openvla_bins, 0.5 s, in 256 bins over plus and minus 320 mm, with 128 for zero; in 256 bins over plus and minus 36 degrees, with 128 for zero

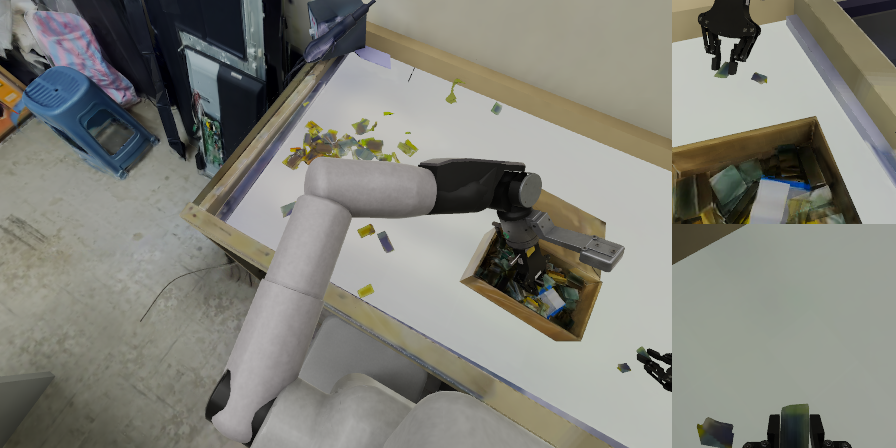R 683 291 678, -21 -21 95, 93 -34 13, 20. L 435 135 675, 48 75 46, -74 63 -25, 18. Camera 747, 1 -35 -94

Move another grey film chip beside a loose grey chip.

127 124 119 128 127 128 119 127 124 119 127 128 127 109
